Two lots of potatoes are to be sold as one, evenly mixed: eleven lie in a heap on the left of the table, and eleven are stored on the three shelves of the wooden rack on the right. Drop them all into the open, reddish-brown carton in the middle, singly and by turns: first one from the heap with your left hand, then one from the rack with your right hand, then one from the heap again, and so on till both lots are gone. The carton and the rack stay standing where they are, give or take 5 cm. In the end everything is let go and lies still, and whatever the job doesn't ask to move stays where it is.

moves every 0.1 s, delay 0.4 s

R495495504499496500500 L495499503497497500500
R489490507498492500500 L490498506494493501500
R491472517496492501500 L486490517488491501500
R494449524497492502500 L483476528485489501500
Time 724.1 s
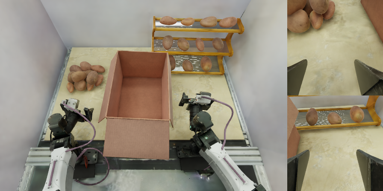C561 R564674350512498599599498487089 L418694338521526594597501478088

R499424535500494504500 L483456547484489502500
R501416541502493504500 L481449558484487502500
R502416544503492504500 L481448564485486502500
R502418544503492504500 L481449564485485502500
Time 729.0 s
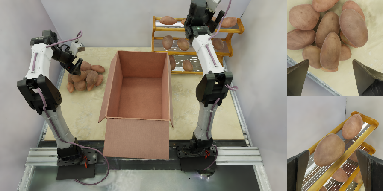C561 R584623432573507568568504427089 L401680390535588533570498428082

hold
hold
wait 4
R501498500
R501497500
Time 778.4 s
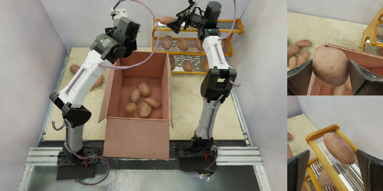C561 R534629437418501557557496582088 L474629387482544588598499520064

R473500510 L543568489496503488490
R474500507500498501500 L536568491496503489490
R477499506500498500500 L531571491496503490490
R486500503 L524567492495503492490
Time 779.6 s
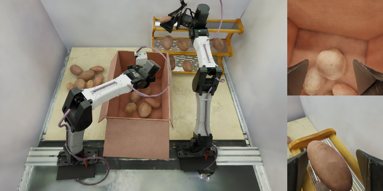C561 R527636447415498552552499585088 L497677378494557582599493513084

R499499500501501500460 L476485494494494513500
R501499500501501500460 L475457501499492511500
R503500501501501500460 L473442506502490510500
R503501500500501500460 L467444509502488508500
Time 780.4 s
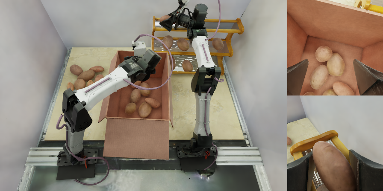C561 R524636447415498552552499585061 L493657379489553584598493518084

R511445478500512499490 L419513525490478499500
R506436456497518497490 L417532524486478498500
R499429437495522495490 L419543523484478496500
R485436420495524492490 L425551522483479494500
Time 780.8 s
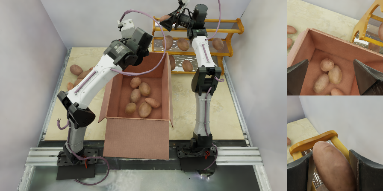C561 R525636448416499554554500584061 L478632386479547586593483532084

R472447414496523490490 L429560521481480494500
R465474416494520489490 L436572522480482494500
R465497424491518489490 L441581523479483494500
R471513443490516491490 L444585522479484494500
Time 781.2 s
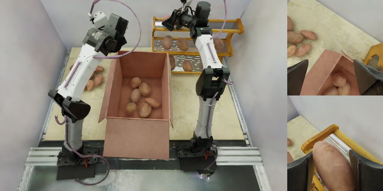C561 R527630438427510568568508573061 L453634393462552577582482553084

R476519456491513492490 L445588520480484494500
R483514474494510495490 L445590518481485495500
R488507485497507497490 L445588517483485494500
R495493494501505501490 L446587515485486494500
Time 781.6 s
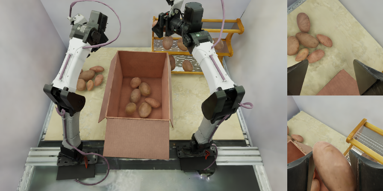C561 R511622406440525576579504561061 L428648401449563559566484573084

R499485498503503503490 L447588515486487494500
R500481499504502504490 L455581511488489495500
R499480499504501505490 L462573507489491496500
R498479498504500505490 L476557502491494496500
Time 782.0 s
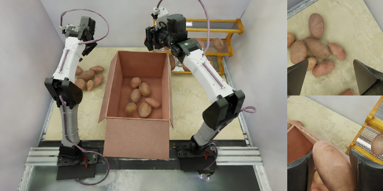C561 R506632399448537577583501556061 L409668407443571542552492585084

R497479498504500505490 L485546499492496496500
R497479498505499505490 L494536498494498496500
R497480498505499504490 L498530497494499497500
R497481499505499504490 L500529496494499497500
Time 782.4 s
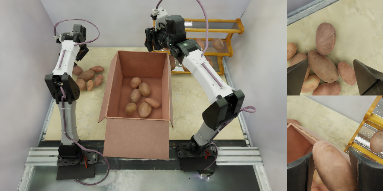C561 R506632400450538578584501554061 L393685410440575529541497591084

R497484500504499503490 L501529494493499497500
R497489501503499502490 L500530493492499497500
R497494502 L500530493492499497500
R498496501 L501528493492499497500
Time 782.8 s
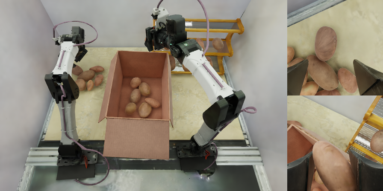C561 R506630399450536579585502553061 L393686411441575530541496591084

R498497501 L500520493494500498500
R498500501 L499509493496500499500
L498499495
R499503501 L498493499
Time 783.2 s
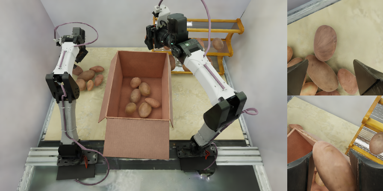C561 R506628399449533579585502553061 L393690411442576528541498591084

R499504501 L499491500
R500504501 L500491500
R500504501 L500491500
R500504501 L500491500
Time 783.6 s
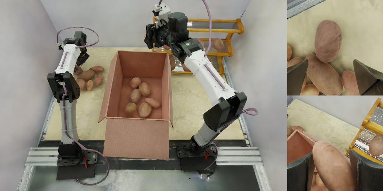C561 R506626399448532579584502554061 L393696409443579523540502592084

R500504501 L500491500
R500504501 L500492500
R500504501 L500492501
R500503501 L500492501
R500503501 L500495501
R500503501 L500498501
R500503501
R500504501
R500503500
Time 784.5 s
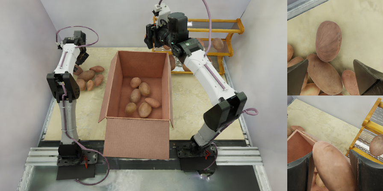C561 R506626399448532579584502554061 L393694409443579524540501592084

R500502500
hold
hold
R503506499499506500490 L496501511504503500500
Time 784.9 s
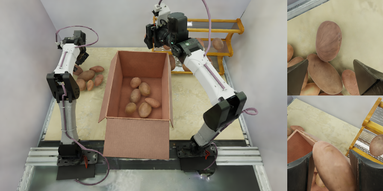C561 R506627399448532579584502554061 L393694409443579524540501592084

R505510498499511500490 L492503522507506500500
R499528486496515499490 L483519518506506500500
R494545475492517498490 L474536509502504499500
R488559461490518498490 L476546501499502498500
R485559454491518499490 L482546503499502498500
R488560452493519500490 L493537505
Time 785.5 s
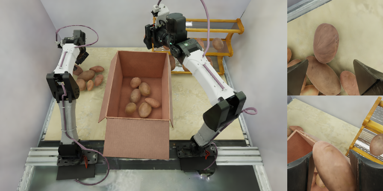C561 R505628399451533580586502552061 L392694411443577528543499590084

R490560453494520501490 L499532504500502498500
R494562456494520500490 L504525504
R496564457494519500490 L504519503
R499558462495516499490 L504519502
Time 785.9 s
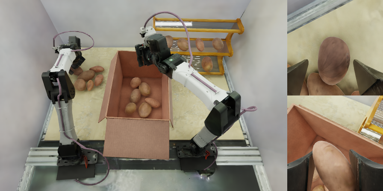C561 R496650386461548579590502544061 L383704410443578525543502590084

R501556467496514498490 L504519501
R504544479497511497522 L504519500
R507536487498510496522 L504519499
R512524495500508496521 L503519499498501498460
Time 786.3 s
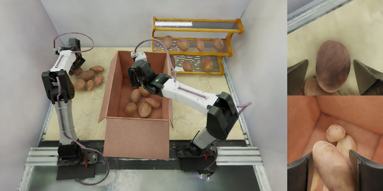C561 R489673367471558576594502534061 L383707411443578527544501590084

R517518497500507495500 L503518498497501499460
R523513499500505491500 L502513499498501499460
R527507501500504488500 L500512496497500500460
R531487510503504486500 L500513494496500500460
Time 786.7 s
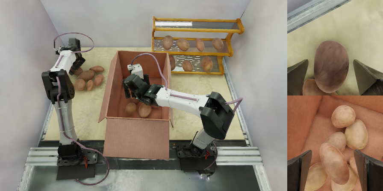C561 R486681361475560576595502530082 L383708411444578528544500590074

R534468519506504485500 L499513492495500501460
R535441532510504488500 L499499494497500501490
R537424541513504490500 L498486496498500502490
R544418543515504493500 L499471495
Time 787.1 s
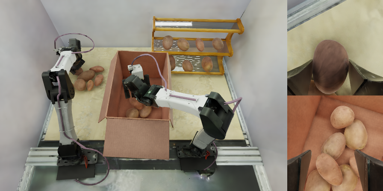C561 R488682361477560577596499529082 L383708412445578529545499590062

R547418541515502494500 L499457494498501502490
R556429538515501497500 L507428495502504502490
R561436537514500500495 L515402499508507503490
R571451536513499503493 L530387497511510504490
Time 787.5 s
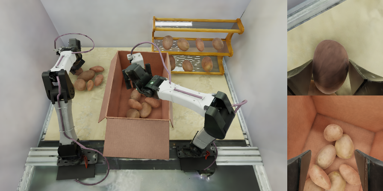C561 R491661373479550584596493528082 L383708411445579528545499589062

R575458537514499507494 L544374494514513504490
R579469536515499508500 L556366489516515505490
R580483533515499508500 L560366484518516505490
R579501532513498505500 L559374478518516505490
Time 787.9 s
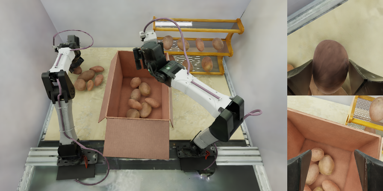C561 R508641387482537591597492523077 L385699410446580527548504587062

R577510532513498504500 L556383473518516506490
R575521531512498502500 L555389470519516506490
R572528531512498501500 L554390468521516507490
R569543533508498500500 L555388466524516506490
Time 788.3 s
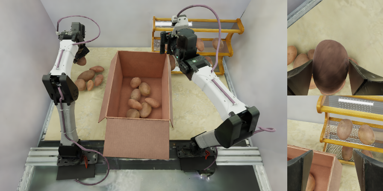C561 R536631400485521597599498516075 L405672409451575543563497577062

R568557534504499500500 L554389465526516506490
R558559530501500500500 L554392463527515505490
R549555526500500500500 L553396462528514504490
R532540517 L557408463527513503490
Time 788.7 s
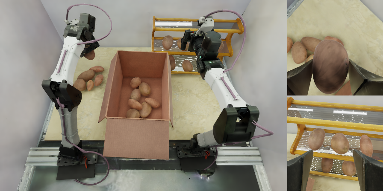C561 R559635409488511599599500512075 L423655404458570557576493564062

R520529511500499500500 L560416464526513501490
R511515504 L558440472521510501490
R508507500 L554461480516508501490
R507504498 L534472489513503500490
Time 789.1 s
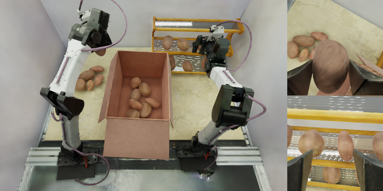C561 R579654421491511599600501509075 L448635394470558576590491542062

R508506498 L519480497510500500490
R508507497 L505480503509497499490
R508508497 L498477503509496498490
R508508497 L496472502510496497490
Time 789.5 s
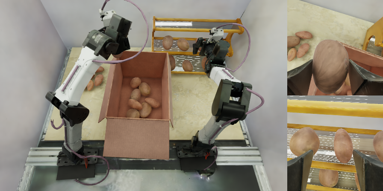C561 R580656423489510599599501511075 L469630386482552584596493526062

R505509498 L495467500511496496490
R502509498 L494465499511496495490
R500509498 L495465499511496495490
R499508498 L496467499511497495490
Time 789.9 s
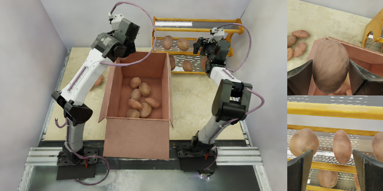C561 R581656423489509599599501511075 L472634387481552583597496525062

R499507499 L497473498509498496490
R499504499 L497482497505499497490
R499502500 L496488496503500498490
L496493496
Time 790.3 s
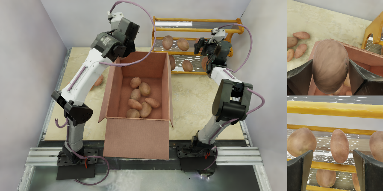C561 R582657422490510599599501510075 L471630388479548585596494527062

L498497497
L499502499
L501507501
L502510502497500502490
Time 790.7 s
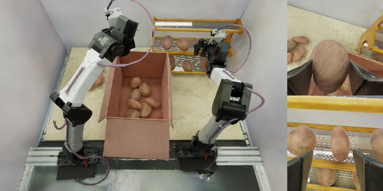C561 R582658422490511599599501510075 L471625387479544587596489528062

L502509502497500502490
L502508502
L502508502
L502508502
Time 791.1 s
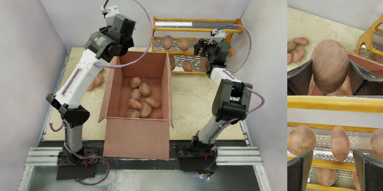C561 R582658422490511599599501510075 L470623387480543588595488528062

L502508502
L501504501
hold
L500498500
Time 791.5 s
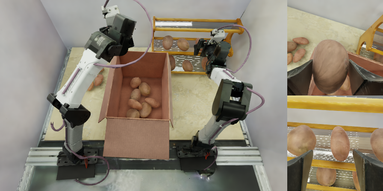C561 R582658422490511599599501510075 L470624387480543588595489528062

L500498499
hold
hold
R501500505502498500500 L503502499501499498490
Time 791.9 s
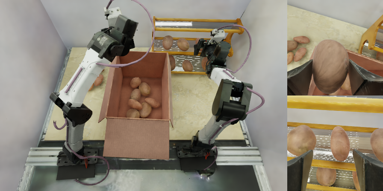C561 R582658422490511599599501510075 L471626387479545587596491528062

R502500510503496499500 L507506499501498497490
R508509523503496499500 L519520496500498497490
R514513534504497499500 L529530493499498498490
R512513537505498499500 L541547489497499499490
R505512534505498499500 L546555487497500500490
R499503525505498499500 L540570490495499501490
R496494519505498499500 L533582491493499503490
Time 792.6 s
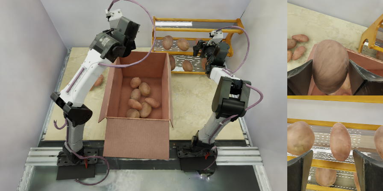C561 R583665427487513598599502513075 L474631386479547586596492528062

R496494511504498499500 L520586492492498505490
R495494507503498500500 L511584492492498505490
R495494505 L504572492494498505490
R495494505 L501562492495498504490
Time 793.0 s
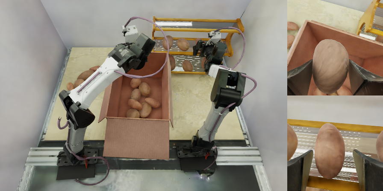C561 R586672435487512599599501512075 L487649381481553583597496525062

R495494504 L501545494496499503522
R495494504 L501533495497499502522
R495494503501499500460 L500523495497501503521
R495494503501499500460 L497522492495502506500
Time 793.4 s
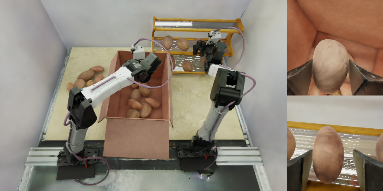C561 R586672436487511599599501513075 L488672378476559577596505527062

R496495502501499500460 L494517488491507511500
R500497501501501500460 L494510486488512515500
R501491502503501499460 L496490486485522517500
R501487502505501499460 L500470487483529517500
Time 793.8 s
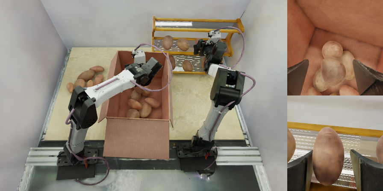C561 R585671437485510598599501515050 L489676378476559577596504527082

R501471500510500497490 L501446492484537513500
R501454497515500496490 L498432495484542510500
R500448483516500496490 L479434499485545507500
R499446468515500496490 L459438503485546504500
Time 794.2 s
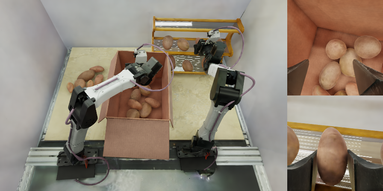C561 R584671437485510598599501515050 L489674377478561576598513517082

R497454448509501496490 L437462504485545505500
R497460437504501496490 L426472502485544503500
R493473428497502496490 L419487500487542502500
R492490422489503497490 L418494499489541501500
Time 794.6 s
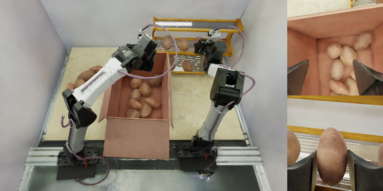C561 R584668435485506599599500515050 L488647381507566575597514478082

R482497418483504496490 L423515499489539503500
R474497417479505495490 L429530501489539504500
R466480425480506493490 L441549504489538505500
R456467433481505492490 L449565508487537506500
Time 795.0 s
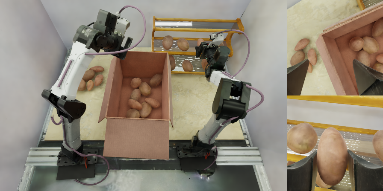C561 R580659416485507599599498515050 L459639388524574563586514451082

R454465441480505492490 L456580511486536506500
R458460448480507491490 L457588511485534506500
R457471455478508489490 L460587508486530504500
R455484460475509487490 L460583505487527503500
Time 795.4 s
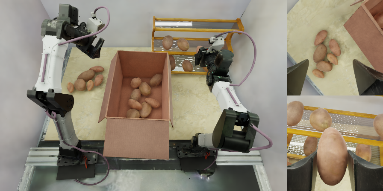C561 R569649394487520597599495515050 L431646393532579552571517431082

R447493463477507487490 L469572501489522500500
R441499466478506487490 L478567498488518498500
R446507469483505488490 L490551494490514496500
R454507473487505489490 L498539492491510494500
